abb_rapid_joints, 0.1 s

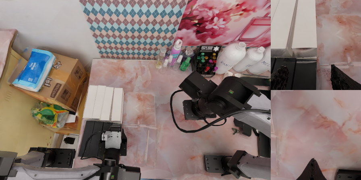R joints 46 89 79 -79 1 42, 190 -207 164, 3 0 -100, 6 -100 0, 0. L joints -94 105 68 -61 -55 -97, 116 92 110, 82 1 -58, -1 -100 -3, 53. Camera 63 2 728, 36 2 -93, 3 -100 -1
T_ROB_R: MoveAbsJ [46.0,88.6,79.3,-79.1,1.5,42.0], vmax, fine, tool0;
T_ROB_R: g_MoveTo 0.0;
T_ROB_L: MoveAbsJ [-94.3,104.8,68.1,-60.7,-54.6,-97.4], vmax, fine, tool0;
T_ROB_L: g_MoveTo 53.2;

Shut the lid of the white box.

T_ROB_L: MoveAbsJ [-94.3,104.2,68.3,-60.9,-54.5,-97.4], vmax, fine, tool0;
T_ROB_L: g_MoveTo 53.7;
